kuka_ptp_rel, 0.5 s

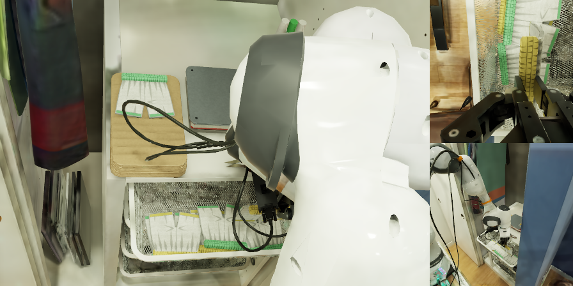R joints 6 23 -23 -143 30 163 45, 424 -171 9, 0 1 -100, 100 4 0, 17. Camera -10 184 885, 55 -22 -81, -9 -98 20

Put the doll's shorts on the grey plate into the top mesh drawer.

PTP_REL {A1 -0.22, A2 0.03, A3 0.19, A4 0.01, A5 -0.18, A6 0.09, A7 0.12}
GRIP(0.0)
